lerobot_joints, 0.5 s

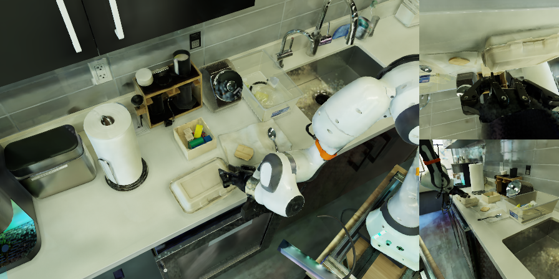R joints 28 19 10 -136 -120 135 164, 518 272 104, 84 -10 -54, 22 96 17, 41. Camera 106 758 1164, 42 -41 -81, -70 -72 0
{"j1.pos": 27.7, "j2.pos": 19.4, "j3.pos": 9.7, "j4.pos": -136.4, "j5.pos": -120.1, "j6.pos": 135.0, "j7.pos": 163.8, "grip.pos": 46}

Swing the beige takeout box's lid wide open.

{"j1.pos": 19.7, "j2.pos": 23.5, "j3.pos": 18.6, "j4.pos": -136.9, "j5.pos": -122.8, "j6.pos": 129.9, "j7.pos": 165.4, "grip.pos": 46}
